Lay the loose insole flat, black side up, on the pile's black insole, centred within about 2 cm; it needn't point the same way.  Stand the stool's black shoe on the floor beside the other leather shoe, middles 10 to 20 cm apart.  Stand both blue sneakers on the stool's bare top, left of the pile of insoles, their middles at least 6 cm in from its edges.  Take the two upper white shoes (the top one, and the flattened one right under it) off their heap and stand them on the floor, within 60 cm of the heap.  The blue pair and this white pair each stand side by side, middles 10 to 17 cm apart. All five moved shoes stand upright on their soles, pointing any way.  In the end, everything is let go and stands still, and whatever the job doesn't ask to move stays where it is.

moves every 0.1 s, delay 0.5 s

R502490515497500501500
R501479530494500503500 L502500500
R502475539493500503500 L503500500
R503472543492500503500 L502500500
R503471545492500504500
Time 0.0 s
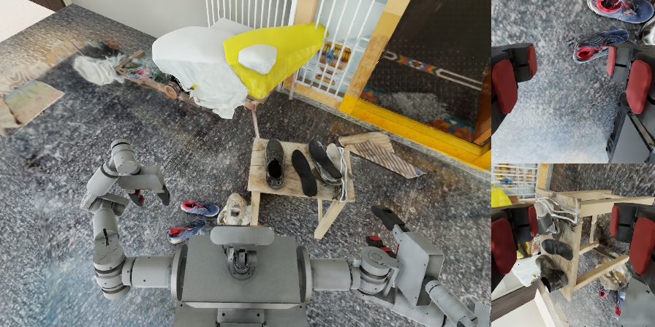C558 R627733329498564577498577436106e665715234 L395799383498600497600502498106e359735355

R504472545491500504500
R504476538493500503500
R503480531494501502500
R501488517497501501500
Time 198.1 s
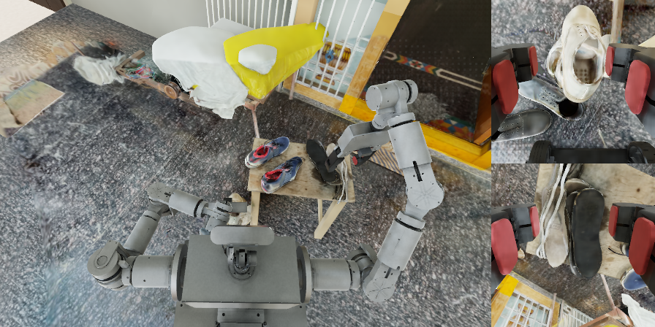C558 R610732394498599511402500480106e620650322 L487827384501593536600501494106e422734362

hold
hold
hold
hold
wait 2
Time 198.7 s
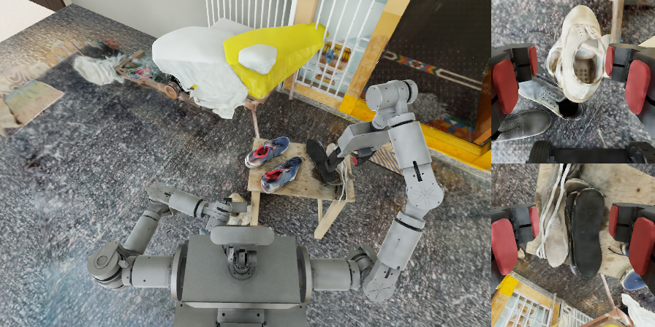C558 R610732394498599511402500480106e620650322 L487827384501593537600501494106e422734362

hold
hold
hold
hold
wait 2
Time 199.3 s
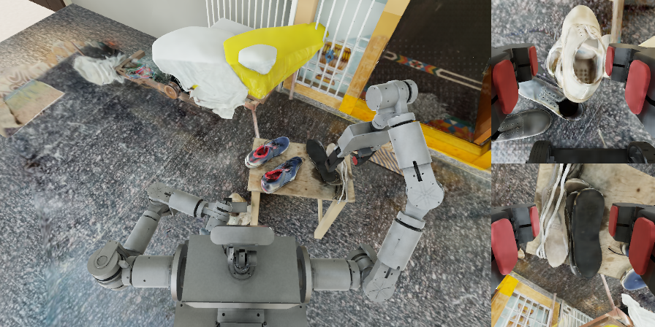C558 R610732394498599511402500480106e620650322 L487827384501593537600501494106e422734362

hold
hold
hold
hold
hold
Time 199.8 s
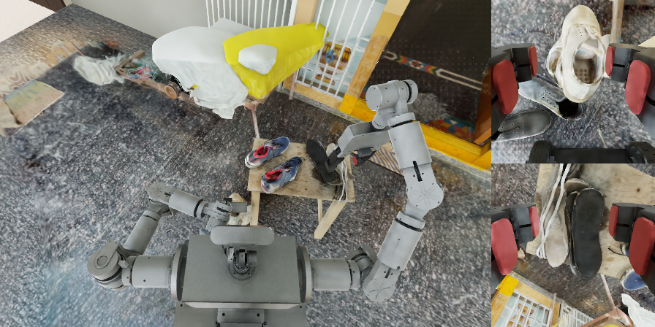C558 R610732394498599511402500480106e620650322 L487827384501593537600501494106e422734362

hold
hold
hold
hold
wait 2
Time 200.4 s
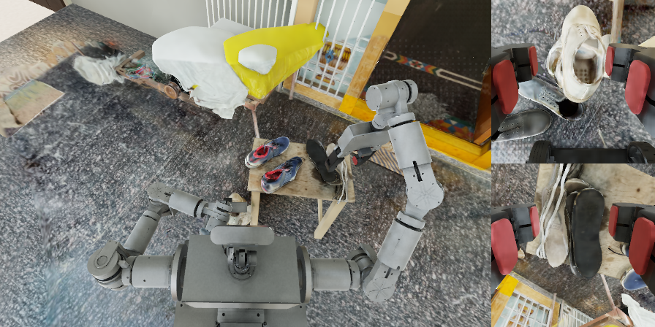C558 R610732394498599511402500480106e620650322 L487827384501593537600501494106e422734362

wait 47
L502506500
L505512500
L506513500
L506512499
L505513499
L504513500
L503513501e498501500
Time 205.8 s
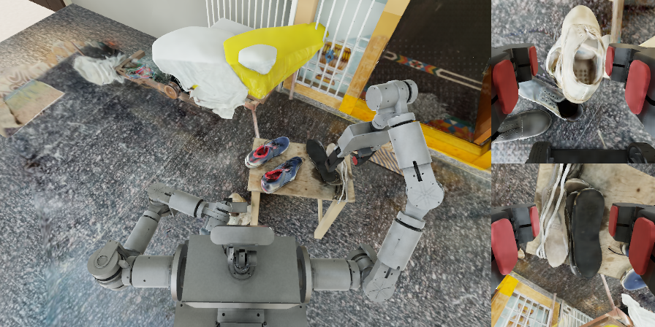C558 R610732394498599511402500480106e620650322 L488828385501593537600501494106e422735362

L503514502e498500501
L502514502
L501509502
L501509502
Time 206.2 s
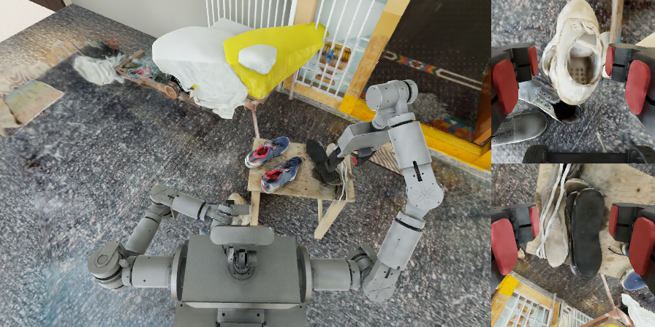C558 R610732394498599511402500480106e620650322 L490834384501593537600501494106e424737361

L500512503
L500514503
L500510503
L500510502
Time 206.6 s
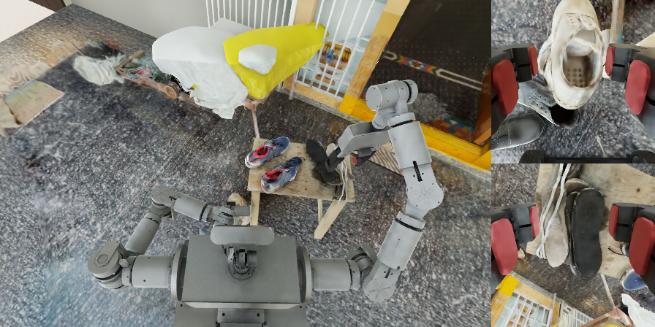C558 R610732394497599511402500480106e620650322 L491839385501593537600501494106e424739361

L500512503
L500514504
L500510503
L500510502
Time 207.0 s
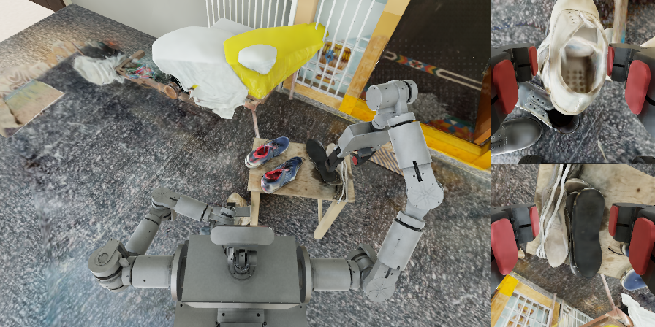C558 R610732394497599511402500480106e620650322 L491844386501593537600501494106e424741360

L500512503
L500514503
L500509502
L501502500
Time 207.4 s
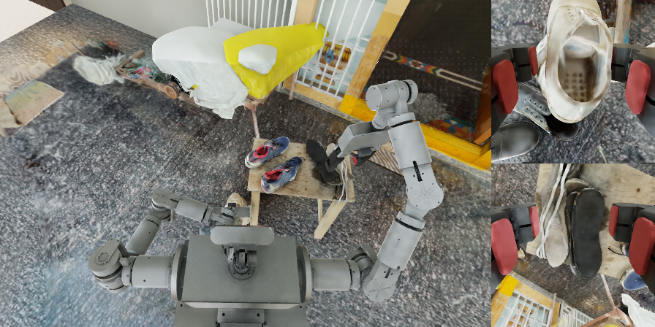C558 R610732394497599511402500480106e620650322 L492849387501593537600501494106e423743359

L500500500
L500500500500501499460
L500500500500501500460
L500501500500500500460
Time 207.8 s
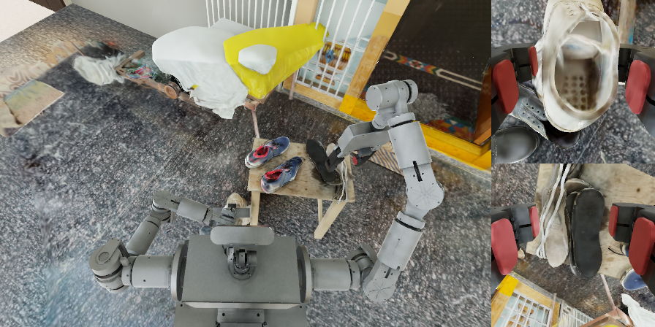C558 R610732394497599511402500480106e620650322 L492854389501593537600501494106e423745359

L500500500500500500460
L500499501500500500460
L500500500500500500460
L500501499500500500460
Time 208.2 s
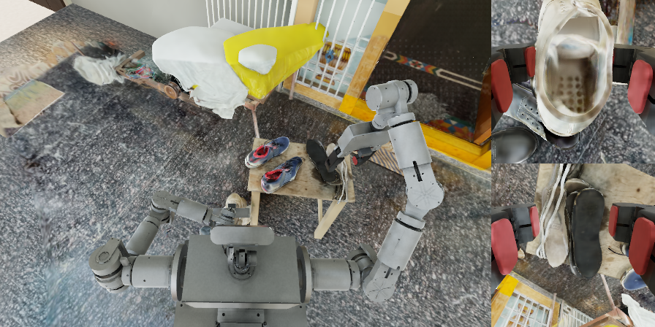C558 R610732394497599511402500480106e620650322 L491854389502593537600501494075e423745359

L498488500
L496474501
L490468502
L484467503
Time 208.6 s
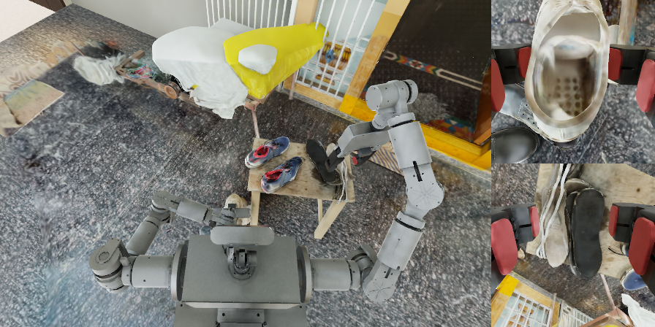C558 R610732394497599511402500480106e620650322 L492854389502593536600501494064e423745359

L483474504
L485480503
L492489502
L497498501
hold
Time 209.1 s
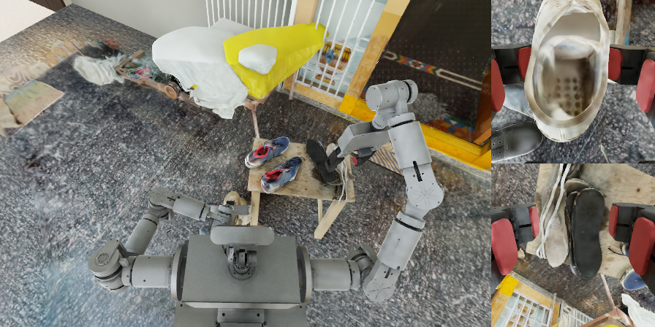C558 R610732394497599511402500480106e620650322 L489844389502593536600500494064e420741361

hold
hold
hold
hold
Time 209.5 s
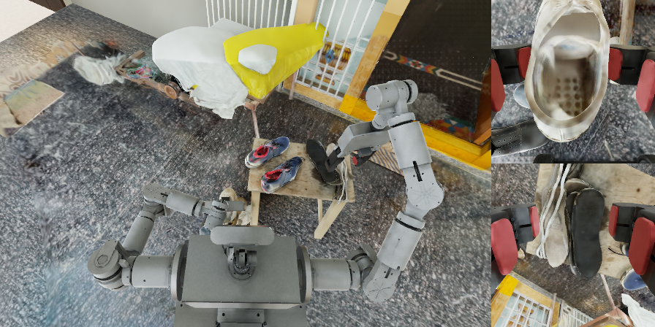C558 R610732394497599511402500480106e620650322 L484837390502593536600501494064e416737363

hold
hold
hold
hold
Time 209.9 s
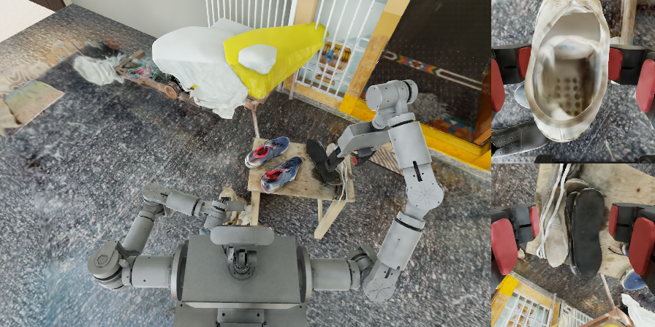C558 R610732394497599511402500480106e620650322 L484837390501593536600501494064e416737363

hold
L499501504500499499490e498501500
L495506516502496498490e493504500
L488511532505492498490e488508500
L479516547507489497490e483511499
L469521558510488496490e475514498
L458525564512487497490e472517496
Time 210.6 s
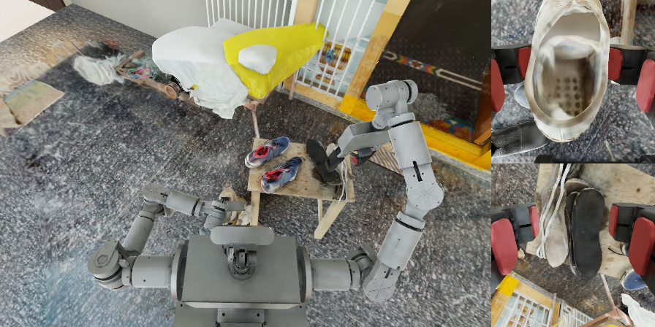C558 R610732394497599511402500480106e620650322 L484837390501593536600501494064e415738363

L448527566512488498490e470519493
L440530562513490499490e467520491
L431531556513492501490e465520488
L429533544511495503490e465520486
